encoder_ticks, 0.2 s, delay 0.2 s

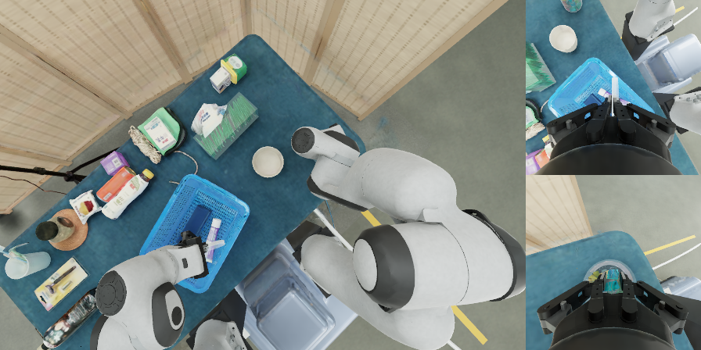R joints -76 7 39 -154 -68 146 86, 280 -520 59, -21 -42 -88, -95 29 9, 28. L joints -27 -29 -4 -157 -22 128 52, 289 21 240, -11 -24 -96, -91 41 0, 3. Camera 288 -201 1016, 8 -6 -99, -62 -79 0
1183,2126,2490,290,1271,3704,3026,28,1741,1719,2003,264,1799,3499,2640,3

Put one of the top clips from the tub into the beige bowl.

1184,2126,2484,288,1259,3707,3036,28,1741,1719,2003,264,1799,3499,2640,0
